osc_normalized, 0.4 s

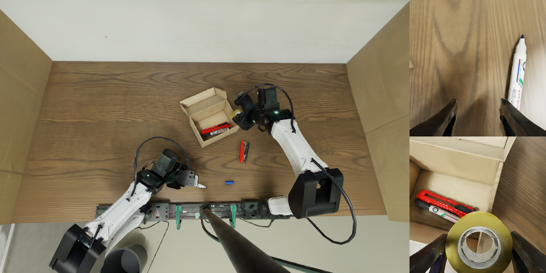R 384 -145 148, 41 39 -83, 66 -75 -3, 55. L 152 76 57, 15 -56 -81, -96 11 -25, 37. Camera 38 33 903, 32 -4 -95, -1 -100 3

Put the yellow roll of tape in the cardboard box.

[0.077, 0.204, 0.009, -0.010, -0.071, -0.124, 0.72, -0.117, 0.103, -0.029, -0.066, -0.059, -0.131, 0.25]
